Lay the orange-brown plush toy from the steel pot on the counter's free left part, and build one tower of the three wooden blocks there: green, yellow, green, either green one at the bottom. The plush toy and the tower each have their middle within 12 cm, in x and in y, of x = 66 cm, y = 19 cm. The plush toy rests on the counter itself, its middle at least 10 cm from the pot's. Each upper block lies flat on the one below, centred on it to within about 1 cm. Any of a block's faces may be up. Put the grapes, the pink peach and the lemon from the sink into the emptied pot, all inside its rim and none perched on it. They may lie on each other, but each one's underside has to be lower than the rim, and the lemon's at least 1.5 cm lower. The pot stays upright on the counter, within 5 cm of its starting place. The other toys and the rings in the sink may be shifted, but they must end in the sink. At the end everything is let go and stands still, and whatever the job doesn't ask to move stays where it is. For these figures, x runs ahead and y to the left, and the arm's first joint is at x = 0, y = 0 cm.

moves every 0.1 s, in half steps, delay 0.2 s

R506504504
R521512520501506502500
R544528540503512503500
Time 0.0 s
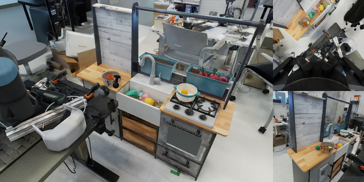C537 R419567465497600499526500403085

R567546564505520507500
R585566578506526509500
R599588591506530509500
R607610599506534510500
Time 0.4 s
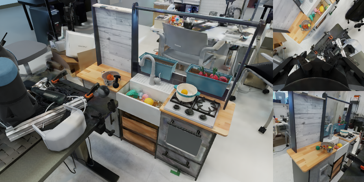C537 R429573475494600502516503401085

R608632603507536512500
R604652603506540515500
R595670597503540514500
R583682589504540516500
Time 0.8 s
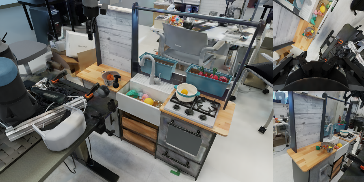C537 R449596493488599508493507400085

R568688578504538516500
R552686565504536516500
R537678554502532514500
R523660540501528513500
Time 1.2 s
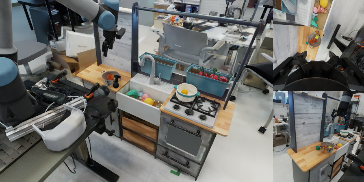C537 R463629509482597514469508405085

R514636529500524511500
R506604519501518508500
R500566511500510506500
R497530503
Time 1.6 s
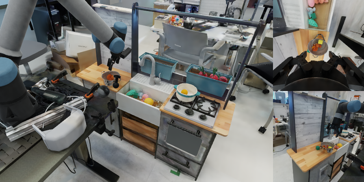C537 R466656515478596518453506412085

R497510499
hold
hold
hold
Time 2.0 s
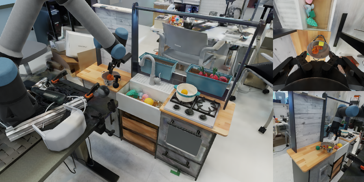C537 R466658515477595519452506412085

hold
R499506503500500500460
R500512506500500500460
R497522508500500500460
R495528509500500500465
R492530507500500500479
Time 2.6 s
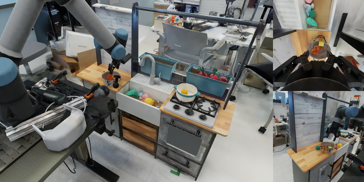C537 R466660516477595519452505412054

R492530507500500500491
R493520505
R493520505
R493522505
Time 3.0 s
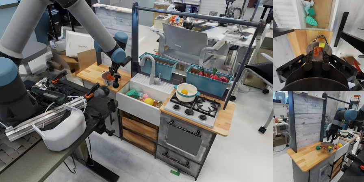C537 R465666517477595519452505413033

R491526506500498500500
R491524506
R494520507
R496518506
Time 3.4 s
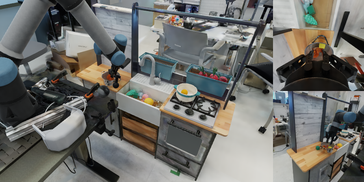C537 R464669518477595518452505412033

R496516506
R495516504
R495514504
R497514503
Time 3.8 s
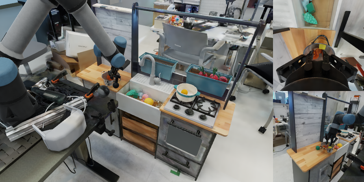C537 R463673518477595518452505412033

R496512506
R498512505
R497506503500498500467
R499502503500498500467
